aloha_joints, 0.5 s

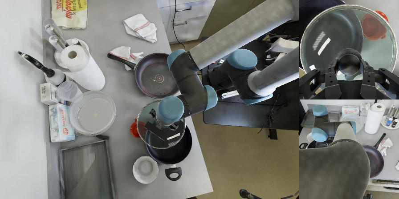R joints -174 -86 121 -125 -90 -36, 436 184 193, 0 0 -100, 67 -74 0, 43. Camera 523 262 919, -7 -27 -96, -97 24 1
[-3.031, -1.495, 2.105, -2.181, -1.568, -0.622, 0.50]

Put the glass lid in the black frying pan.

[-3.569, -1.662, 2.269, -2.176, -1.570, -1.158, 0.04]
